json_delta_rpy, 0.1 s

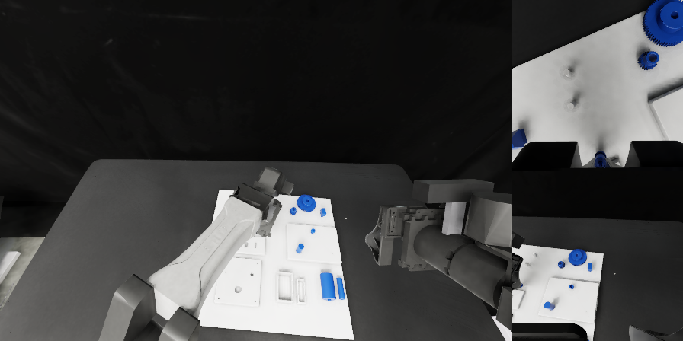R 333 -250 232, 75 1 -66, 2 -100 0, 73. L 445 -15 34, 34 -20 -92, -51 -86 0, 10. Camera 187 33 632, 63 -6 -77, -5 -100 4

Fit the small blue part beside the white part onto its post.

{"left": {"position": {"x": 0.5, "y": 7.8, "z": -0.4}, "rotation": {"roll": -0.4, "pitch": -0.9, "yaw": 0.7}, "grip": 0.00}}
